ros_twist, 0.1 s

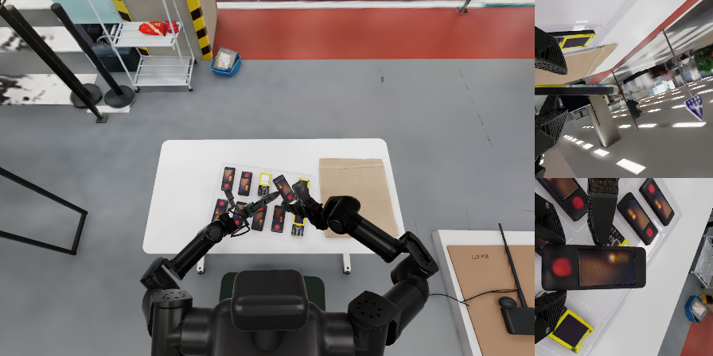R 489 -79 113, 55 37 -75, 57 -82 1, 55. L 505 -26 126, 57 -82 0, -31 -21 93, 41. Camera 66 -10 1243, 42 3 -91, 3 -100 -2

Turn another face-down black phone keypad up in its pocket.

right_twist: {linear: {x: 0.000, y: 0.000, z: 0.000}, angular: {x: 0.01, y: 0.02, z: -0.02}}
right_gripper: {position: 0.048}
left_twist: {linear: {x: 0.002, y: -0.020, z: 0.010}, angular: {x: -0.02, y: 0.00, z: 0.02}}
left_gripper: {position: 0.003}
